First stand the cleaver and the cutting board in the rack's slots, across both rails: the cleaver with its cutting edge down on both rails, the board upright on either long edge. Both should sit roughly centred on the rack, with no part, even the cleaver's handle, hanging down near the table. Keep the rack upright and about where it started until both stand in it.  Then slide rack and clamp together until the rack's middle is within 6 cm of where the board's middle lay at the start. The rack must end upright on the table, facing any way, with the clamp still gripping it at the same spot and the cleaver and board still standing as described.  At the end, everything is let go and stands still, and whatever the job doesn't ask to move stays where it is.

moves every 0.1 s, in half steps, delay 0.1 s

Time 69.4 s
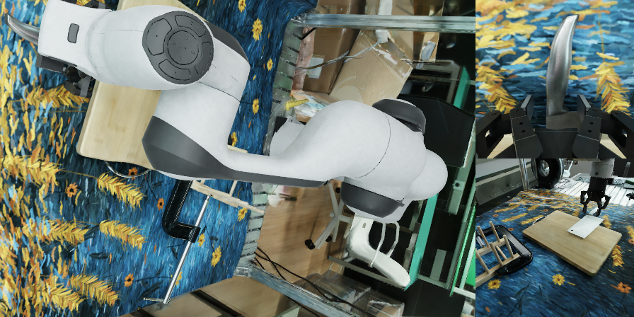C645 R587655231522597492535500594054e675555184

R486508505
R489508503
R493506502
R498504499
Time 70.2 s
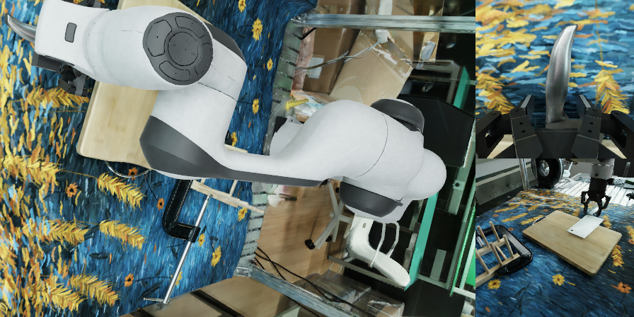C645 R586657231520598493535500594054e675556184

R501498498501500498460
R502498501501500498460
R502498501499500498460
R502498501499500498460
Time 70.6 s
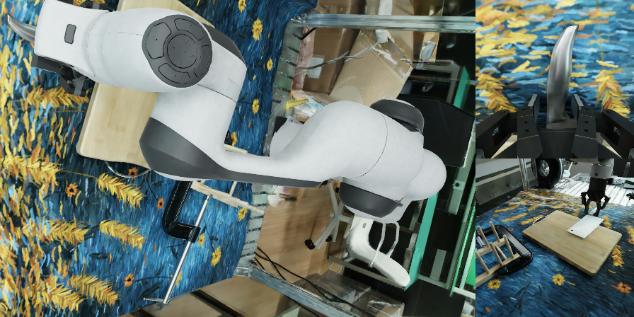C645 R585656231520598493535499594028e675556183

R504500501499500498468
R506502502499500498476
R506500502499500498476
R506500502499500498476
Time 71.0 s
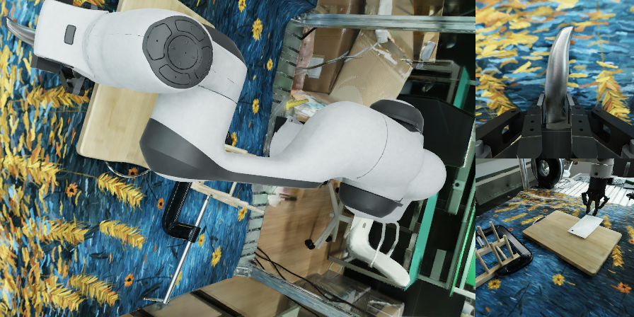C645 R585656231520598493535499594024e675556183

R506502502
R506502502
R504502501
R504502501
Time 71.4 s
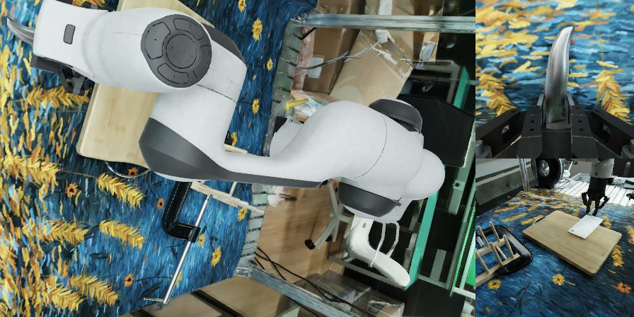C645 R585656231521598493535499594024e675557184

R504490501
R502480501
R505448497
R506416493498498499490
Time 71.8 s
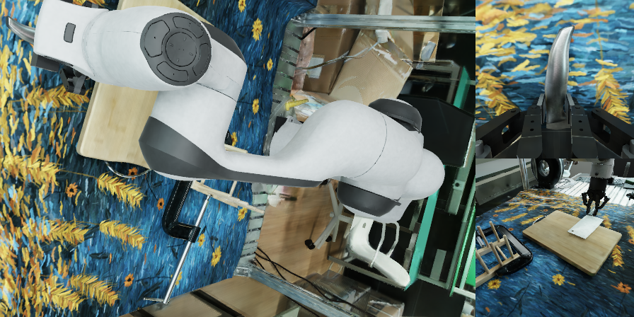C645 R586656231521597492535500594024e675556184

R520382472488490499490
R535354451480484497490
R562360419466474495490
R584374392456468495490
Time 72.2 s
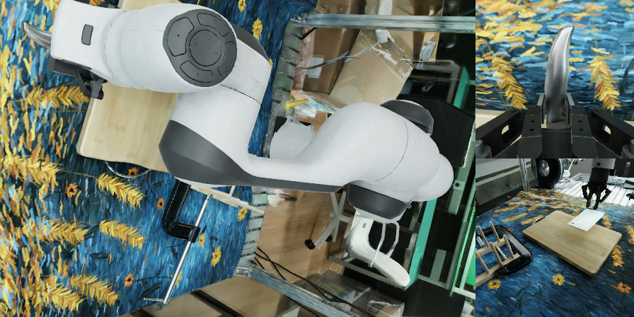C645 R589642228525596488531504595024e677549184

R606394364444464492490
R620408347438460492490
R629414339434458491490
R631416336434458491490
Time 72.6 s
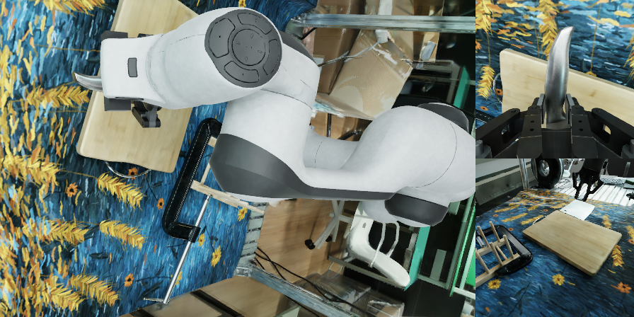C645 R602631212536588469514527595024e682535183

R634418334432458493490
R632420334432458493490
R634426334432458493490
R634430334434458493490
